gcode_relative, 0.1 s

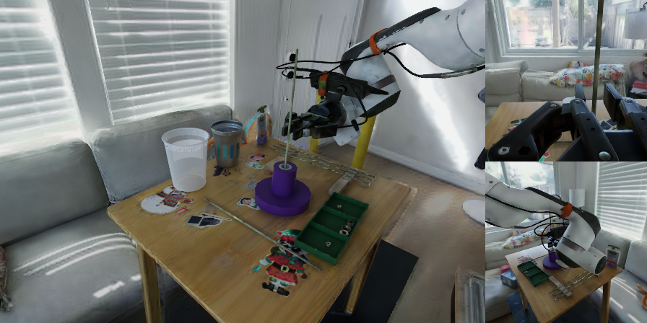R 559 -28 181, 26 96 -1, 96 -26 -2, 27. Camera 380 534 424, 41 -77 -48, -88 -48 2

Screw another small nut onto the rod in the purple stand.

G91 G1 X-2.5 Y-7.1 Z-0.3 A-1.1 B-0.8 C0.9 S31.6
